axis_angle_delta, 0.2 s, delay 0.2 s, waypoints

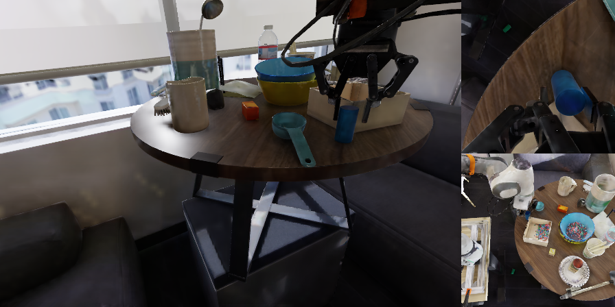R 394 113 48, -1 -1 -100, 88 48 -1, 41. Camera 209 485 181, 73 -49 -47, -58 -81 -6

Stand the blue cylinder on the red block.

position: 0.4 0.2 0.0; rotation: 0.45 -0.81 0.38 0.7; gripper: 0.0
